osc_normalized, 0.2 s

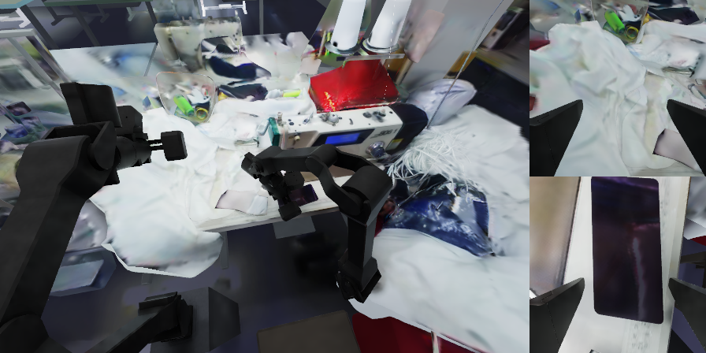R 290 -122 15, 5 -38 -92, -99 -15 0, 86. L 354 224 276, 75 -1 -66, -2 -100 0, 86. Camera -33 17 624, 58 -11 -81, -19 -98 0

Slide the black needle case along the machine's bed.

[0.002, 0.000, -0.006, 0.004, 0.005, -0.001, -1.00, 0.000, 0.000, 0.000, 0.000, 0.000, 0.000, -1.00]
